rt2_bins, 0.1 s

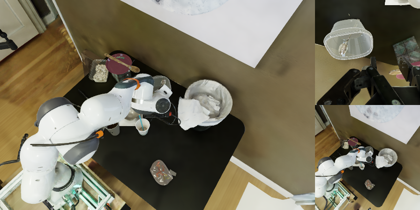R 645 -48 236, 38 51 -77, -68 72 14, 42. Camera 164 -451 1291, 38 28 -88, 63 -78 2

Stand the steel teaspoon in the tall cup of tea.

0 136 132 126 126 130 123 133
